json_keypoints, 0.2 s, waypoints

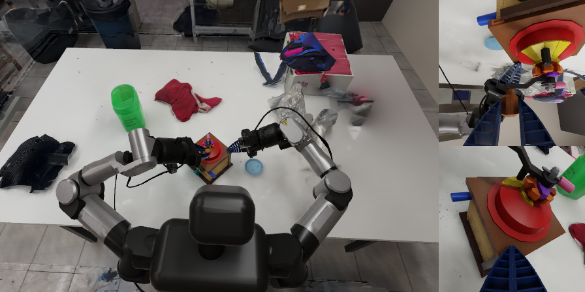R 456 -47 138, -2 83 -56, 85 31 42, 0. L 376 46 240, 42 -64 -65, 84 55 0, 20. Camera -130 -32 1051, 55 3 -83, 5 -100 0
{"right": {"points": [458.7, -146.4, 205.5, 447.6, -50.4, 133.8, 464.7, -44.2, 142.2]}, "left": {"points": [325.7, 122.3, 317.2, 392.6, 56.5, 239.7, 358.9, 34.6, 239.6]}}

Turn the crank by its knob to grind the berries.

{"right": {"points": [457.7, -147.2, 202.6, 446.1, -51.8, 130.0, 463.2, -45.5, 138.3]}, "left": {"points": [326.1, 125.6, 317.1, 384.5, 54.3, 239.7, 367.7, 43.4, 239.6]}}
